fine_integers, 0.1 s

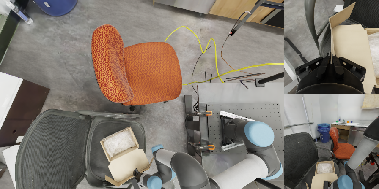R 621 310 573, 44 11 -89, 40 -91 9, 4. Camera 557 -74 1868, 0 -15 -99, -100 2 0
62137,30990,57301,-29703,-6600,-7361,388

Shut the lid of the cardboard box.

62245,30844,57388,-29270,-6359,-7049,1817
